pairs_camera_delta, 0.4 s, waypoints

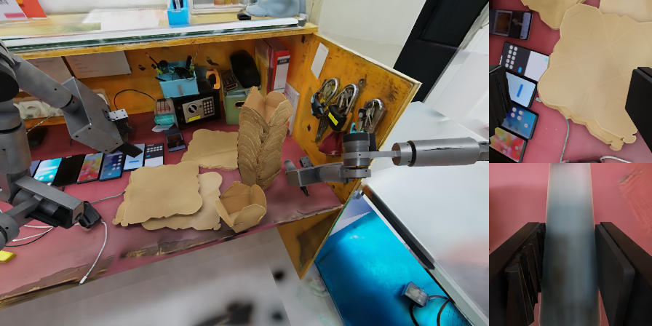R 180 40 737, -20 6 98, 96 -17 21, 29. L -304 -60 558, 17 32 93, 53 77 -36, 72. Base. Head 0 45. Camera 610, 1 -70 -71

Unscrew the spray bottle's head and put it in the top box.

R: position x=+6 y=-40 z=-74 rotation rx=-6.7 ry=+4.4 rz=+12.1 grip=-7 | L: position x=+0 y=+0 z=+0 rotation rx=+0.0 ry=+0.0 rz=-0.1 | base forward=+0 left=+0 turn_left=+0.0 | head pan=+0.0 tilt=-0.2
